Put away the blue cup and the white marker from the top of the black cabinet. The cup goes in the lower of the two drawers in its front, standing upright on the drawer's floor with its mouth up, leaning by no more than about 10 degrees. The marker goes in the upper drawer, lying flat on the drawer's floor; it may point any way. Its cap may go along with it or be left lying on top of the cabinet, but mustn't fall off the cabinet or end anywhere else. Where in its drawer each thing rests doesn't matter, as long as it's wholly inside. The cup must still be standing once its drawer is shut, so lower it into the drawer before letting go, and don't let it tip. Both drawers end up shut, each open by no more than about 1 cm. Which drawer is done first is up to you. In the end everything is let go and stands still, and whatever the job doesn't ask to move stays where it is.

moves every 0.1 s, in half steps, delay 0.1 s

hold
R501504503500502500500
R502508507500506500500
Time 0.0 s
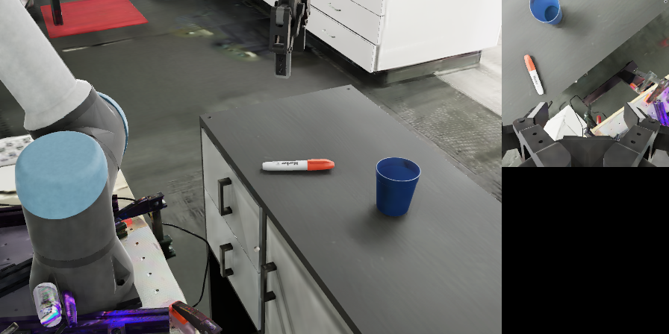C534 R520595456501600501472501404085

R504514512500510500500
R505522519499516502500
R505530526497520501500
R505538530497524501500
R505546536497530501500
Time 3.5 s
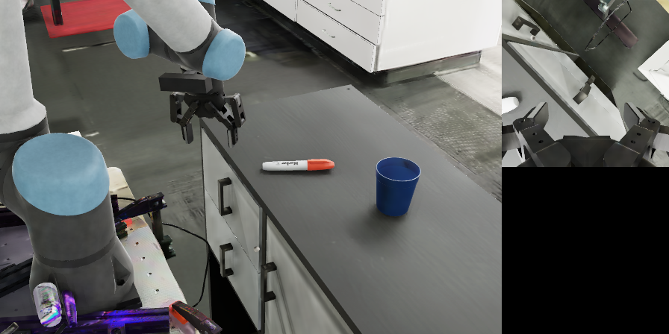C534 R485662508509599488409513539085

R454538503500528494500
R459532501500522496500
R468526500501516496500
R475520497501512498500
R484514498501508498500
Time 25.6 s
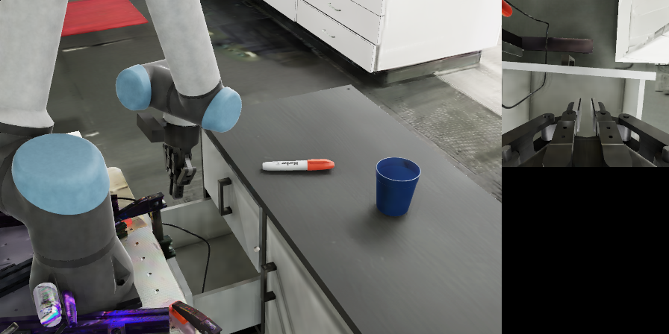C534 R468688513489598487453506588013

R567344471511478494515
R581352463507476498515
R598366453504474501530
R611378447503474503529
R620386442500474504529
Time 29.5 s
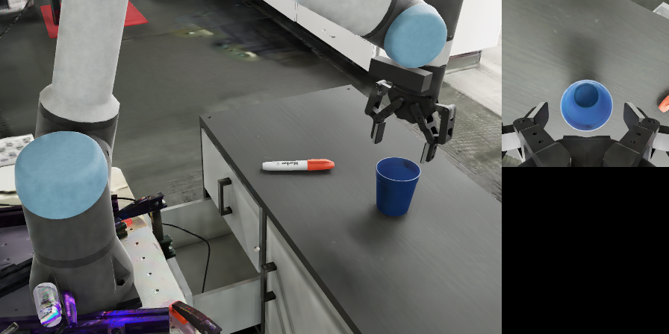C534 R568640468489599489427500568085

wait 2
R499510502
R499518502
R500526504
R500530504
R502532505
R502530505497500501500
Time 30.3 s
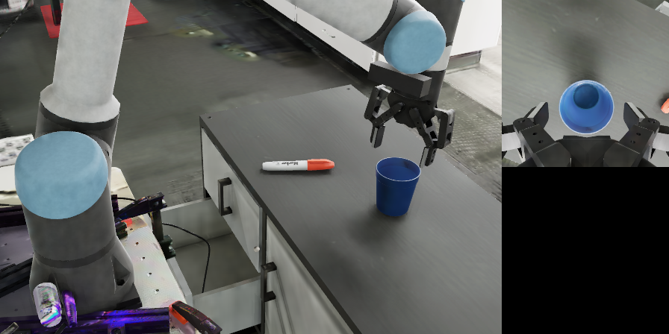C534 R568643468489599489427500568085

R502528505
R500522504
R501520503
R499518502
R499518502
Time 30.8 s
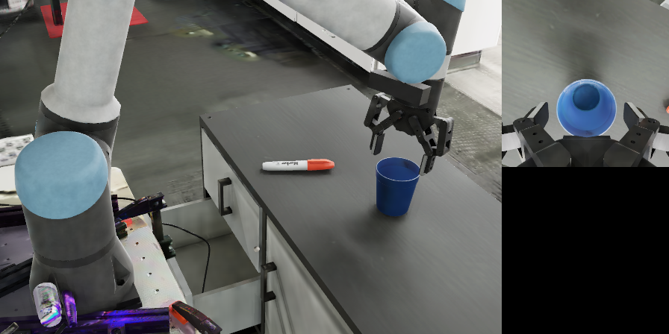C534 R568646468489599488427500568085

R499518502
R499516502
R499516502
R499514502
R499512502
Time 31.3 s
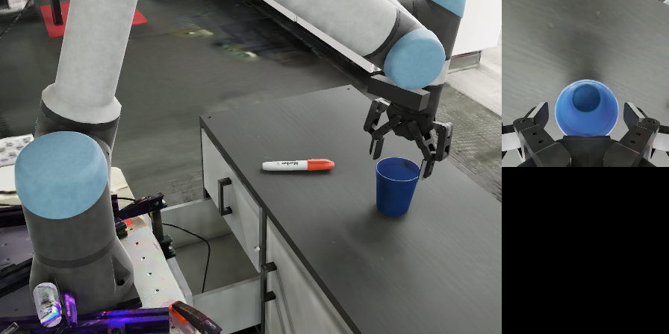C534 R568649468489599488427500568085

R499512502
R499510502
R499510502
R499510502
R499510502
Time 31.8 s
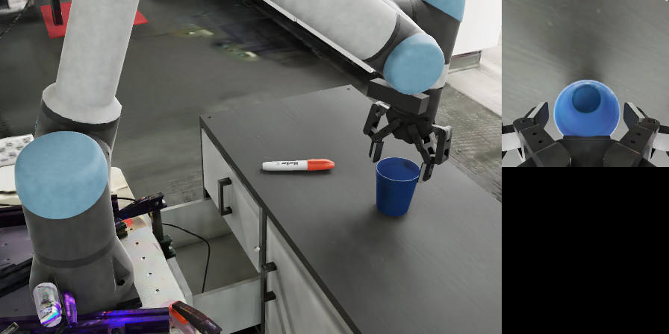C534 R568650468489599488427500568085

R499510502
R499510502
R499510502
R499510502
R499510502
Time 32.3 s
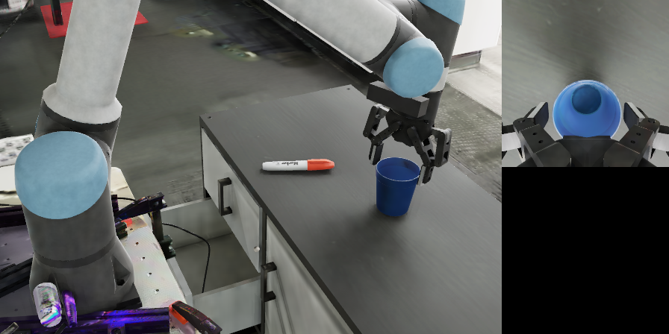C534 R568651468489599488427500568085

R499510502
R499508502
R499506502
R499504502
hold
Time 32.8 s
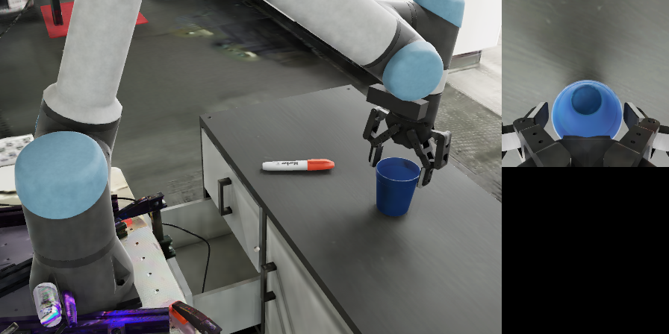C534 R568652468489599488427500568085

hold
hold
R497500501500500500465
R500500500500500500465
R500500500500500500465
R500498500500500500466
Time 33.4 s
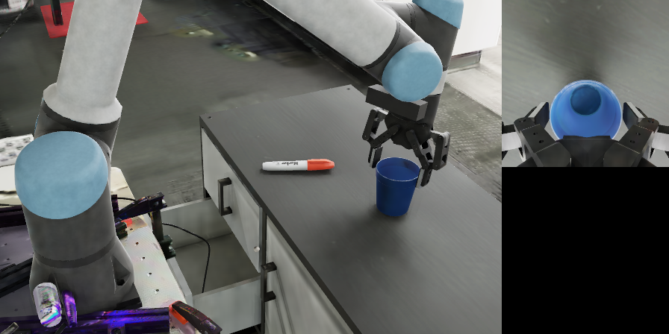C534 R568653469489599488427500568071

R500498500500500500478
R500498500500500500478
R500498500500500500478
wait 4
R500482500
R500466500
R500436500
R502410501
R502420501
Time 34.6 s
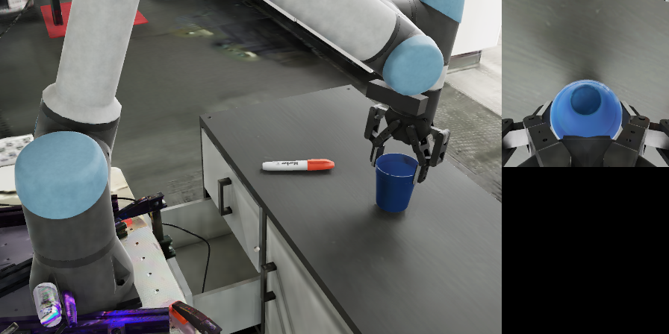C534 R568648469488599488427500568071

R502440501
R502462501
R502480501
R502488501
R503494499
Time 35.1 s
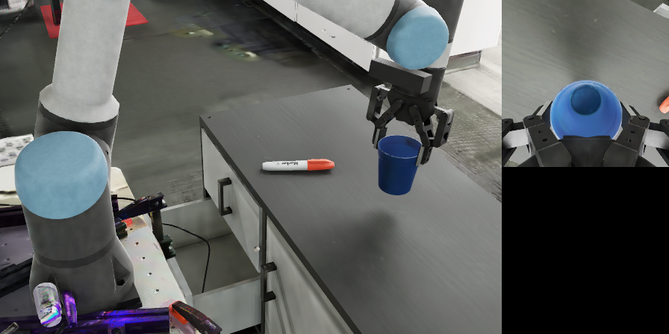C534 R567641469488599488427500568071

R503496499
hold
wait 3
R490500515
R454500557
R398500617503500499490
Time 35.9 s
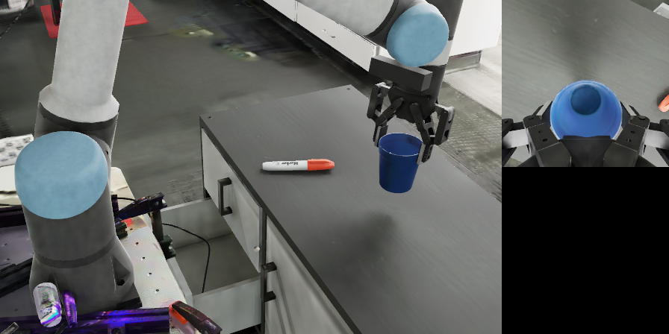C534 R567640469489599488427500568071

R328502675
R345502654
R285504680
R332506632
R272508649
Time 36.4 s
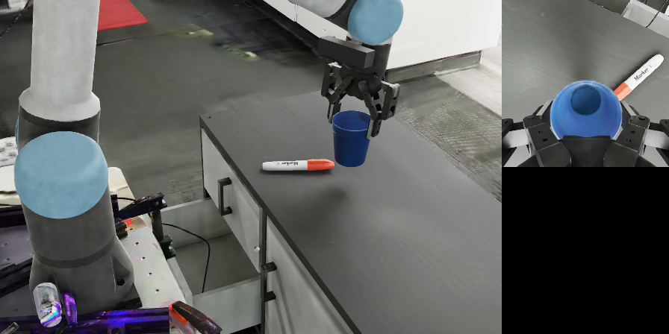C534 R544640493490599489427500568071

R320508610
R256510619
R307508586
R254512586
R309510560
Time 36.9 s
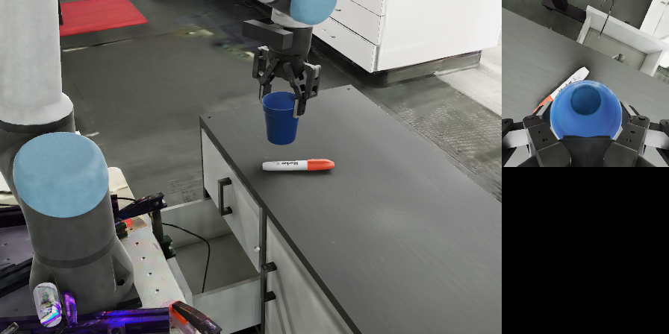C534 R514641510490599489427500568071

R269514553
R253516539
R299514524
R309514511
R351512502
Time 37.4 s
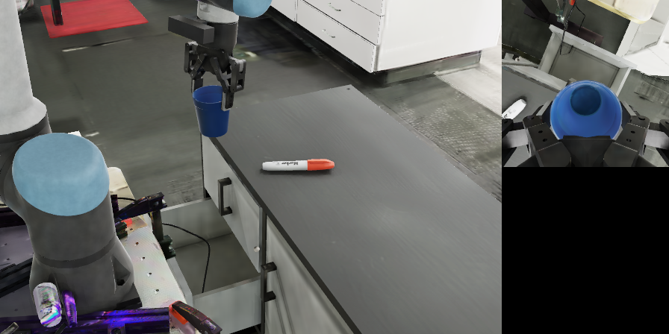C534 R481642517490599489427500568071

R394510497
R432508497
R461506495
R480504496
R488504497
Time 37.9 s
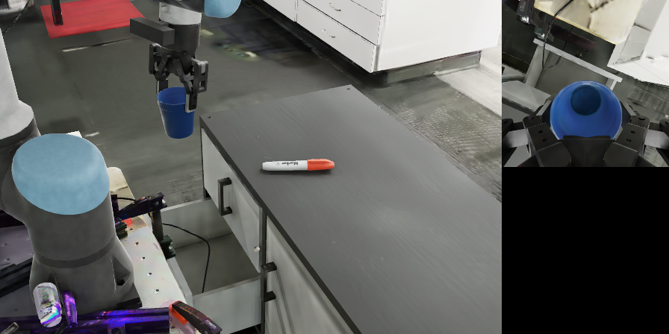C534 R469643517490599489427500568071

R492504499
R494504498
R496502499
hold
hold
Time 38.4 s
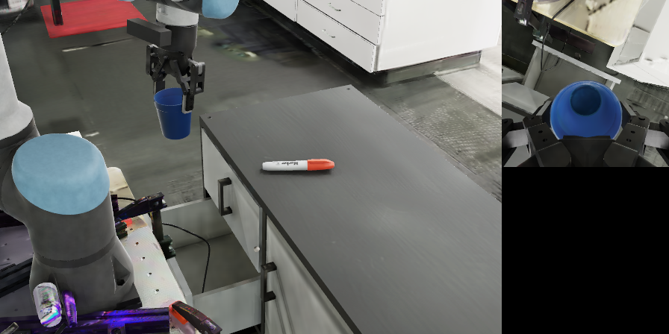C534 R468643517490599489427500568071

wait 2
R500512500
R500524500
R500536500
R500544500
R500548500
R500550500
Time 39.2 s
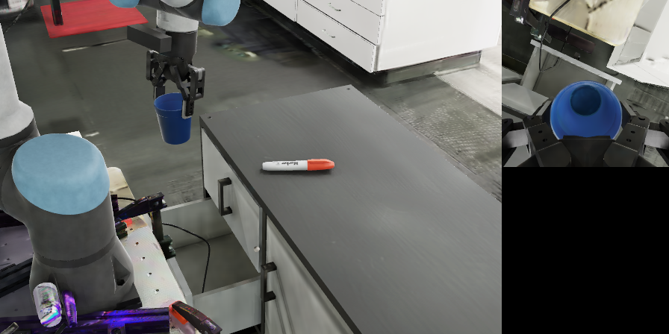C534 R468647517490599489427500568071

R500552500
R500542500
R500542500
R500542500
R500546500
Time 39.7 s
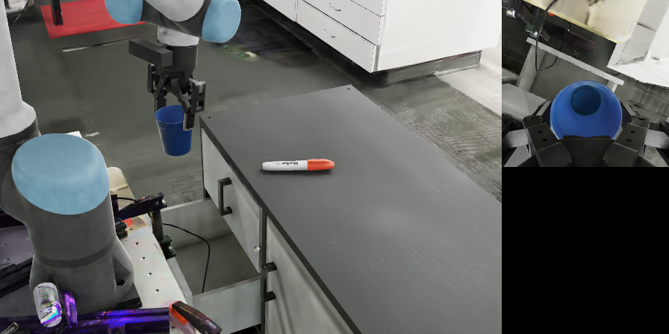C534 R468654517490599489427500568071

R500548500
R500550500
R500552500
R500552500
R500542500
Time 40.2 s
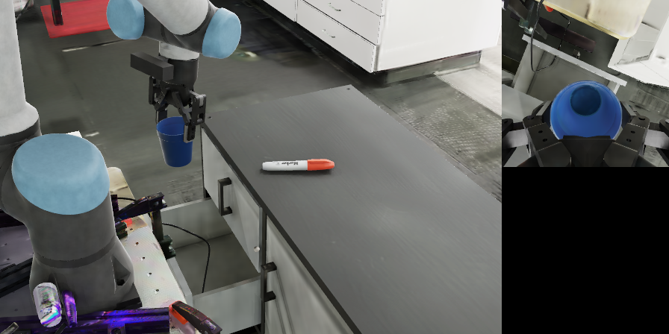C534 R468661517490599489427500568071

R500542500
R498542499
R498546499
R498550499
R498550499
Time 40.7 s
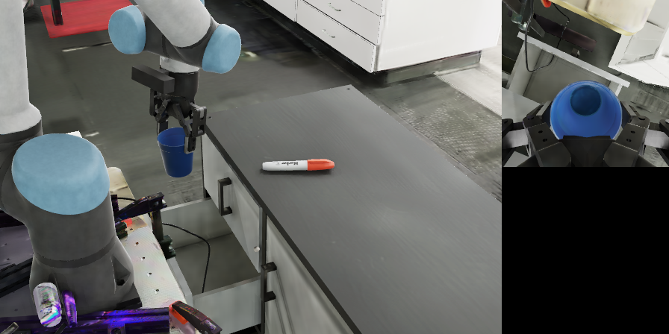C534 R468667517490599489427500568071

R500552500
R500552500
R500542500
R500542500
R498542499
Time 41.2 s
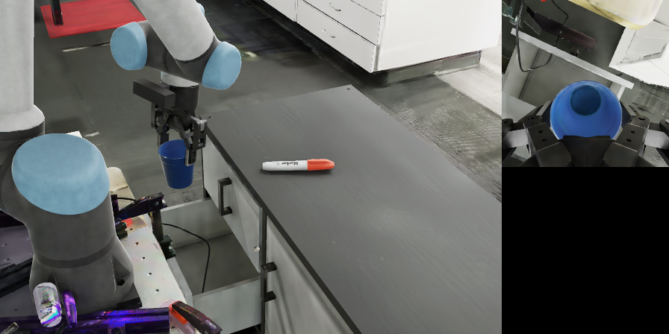C534 R468674517490599489427500568071

R498546499
R498550499
R498550499
R500552500
R500552500
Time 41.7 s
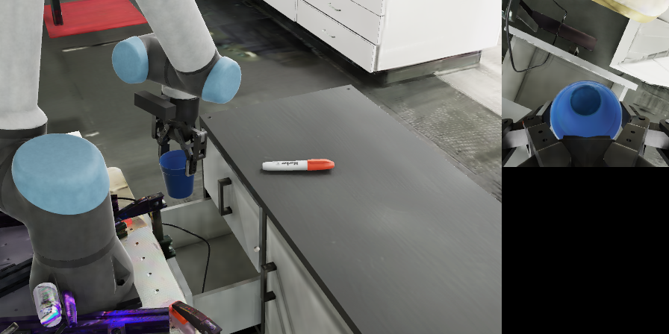C534 R468681517490599489427500568071

R500542500
R498542499
R498542499
R498546499
R498550499
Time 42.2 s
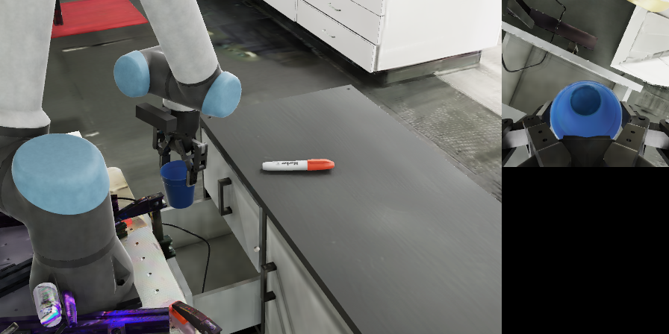C534 R468687517490599489427500568071

R498552499
R498552499
R500552500
R500542500
R500542500
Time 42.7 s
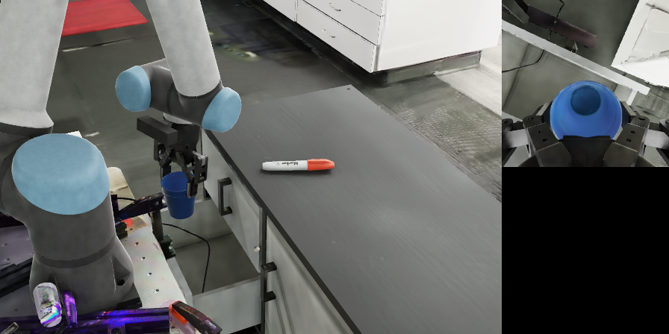C534 R468694517490599489427500568071

R500542500
R500546500
R500548500
R500550500
R502550501
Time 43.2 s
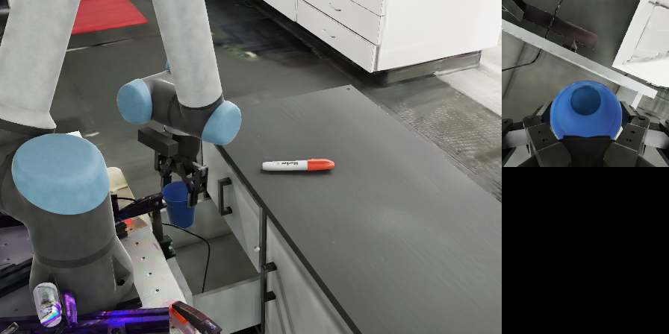C534 R468701517489599489427500568071

R501552503
R501542503
R502542501
R504542501
R504546501
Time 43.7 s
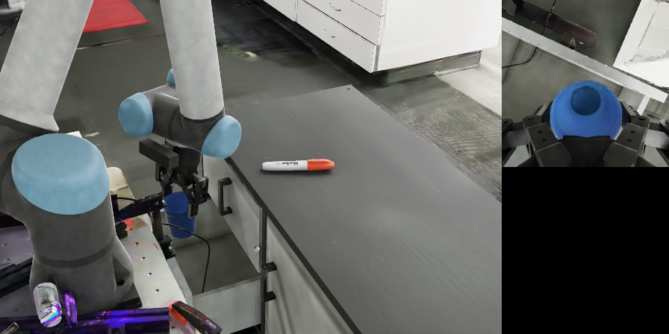C534 R468707517489599489427500568071

R504548501
R504550501
R504552500
R504552500
R504542500
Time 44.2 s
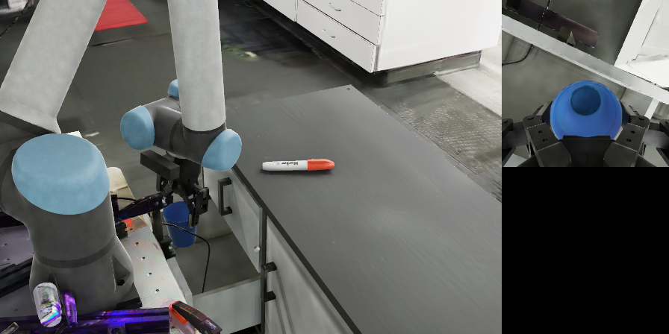C534 R468714517489599489427500568071

R506542500
R506542500
R507546498
R507546498
R507546498
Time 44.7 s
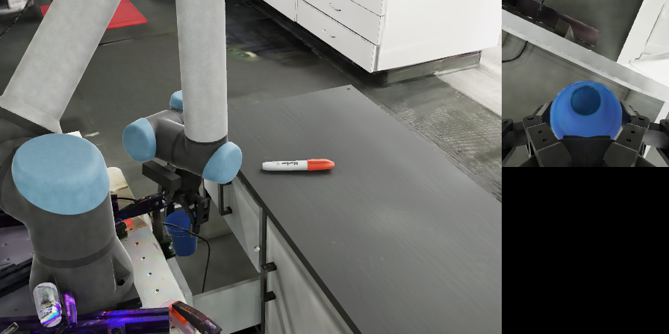C534 R468721517489599489427500568071

R507544498
R506542500
R506538500
R506532500
R506530500
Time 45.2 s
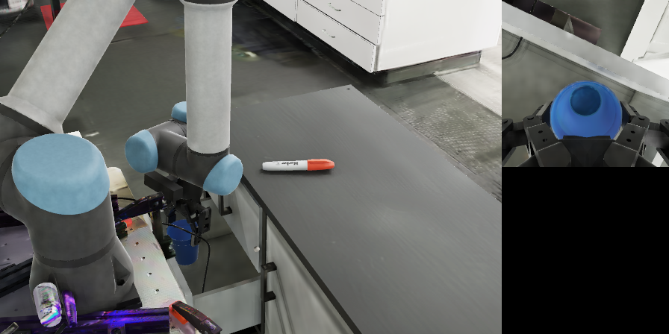C534 R468727516489599489427500568071

R504526500
R505526498
R505524498
R505522498
R504520500
